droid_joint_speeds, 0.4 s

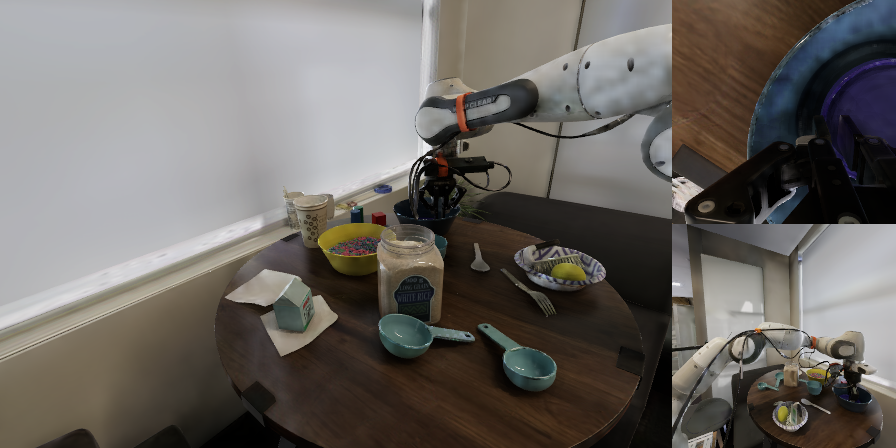R joints 4 42 -25 -65 16 103 30, 725 -153 34, -2 0 -100, 74 67 -2, 15. Camera 293 622 393, 68 -62 -38, -70 -71 -8

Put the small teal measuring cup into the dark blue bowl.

[0.06, -0.14, -0.03, -0.01, -0.04, -0.13, 0.04, 0.84]
